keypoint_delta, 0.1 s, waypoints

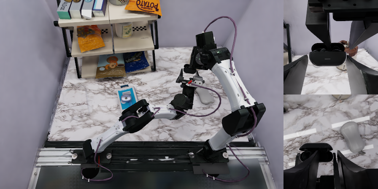R 288 697 583, 12 74 66, 99 -1 -17, 34. L 258 726 563, 16 -39 91, 99 1 -17, 69. Camera 959, 1 86 50, 100 -1 0

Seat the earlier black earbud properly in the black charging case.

R503501501499501500499501500 L500500500460499507540500493
